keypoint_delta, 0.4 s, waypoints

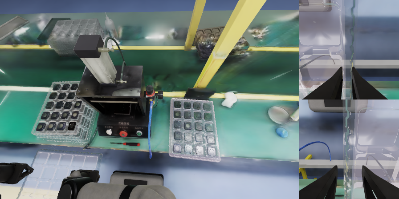R -270 591 -83, 1 100 -1, -100 1 4, 35. L -580 598 -60, 0 100 -1, -100 0 7, 12. Camera 671, -5 90 43, 100 5 0

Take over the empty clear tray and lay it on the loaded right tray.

R499510501504500500495500503 L500500500512500499488500501
